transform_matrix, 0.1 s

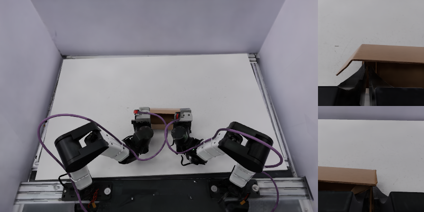R 303 -96 84, 98 -2 -17, -2 -100 1, 1. L 308 70 82, 99 -1 -17, -1 -100 2, 1. Camera -176 -4 969, 52 0 -85, -2 -100 -1
right matrix: 0.174 -0.016 0.985 0.303 0.010 -1.000 -0.018 -0.096 0.985 0.013 -0.174 0.084; gripper: 0.001
left matrix: 0.170 -0.009 0.985 0.308 0.023 -1.000 -0.013 0.070 0.985 0.024 -0.170 0.082; gripper: 0.001

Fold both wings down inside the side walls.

right matrix: 0.056 -0.029 0.998 0.298 0.016 -0.999 -0.029 -0.099 0.998 0.018 -0.055 0.081; gripper: 0.000
left matrix: 0.045 -0.010 0.999 0.302 0.009 -1.000 -0.010 0.075 0.999 0.010 -0.045 0.081; gripper: 0.000
